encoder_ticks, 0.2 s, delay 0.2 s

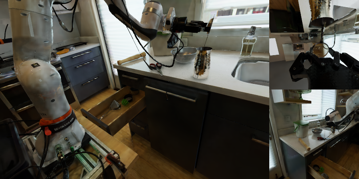R joints -3 20 -13 -103 -94 120 126, 662 -375 257, 21 -97 -15, 98 20 5, 76. Camera -81 -571 368, 60 62 -50, 66 -74 -13
2010,2276,1900,876,977,3417,3476,76

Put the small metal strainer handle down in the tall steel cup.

2020,2314,1899,859,957,3405,3535,36
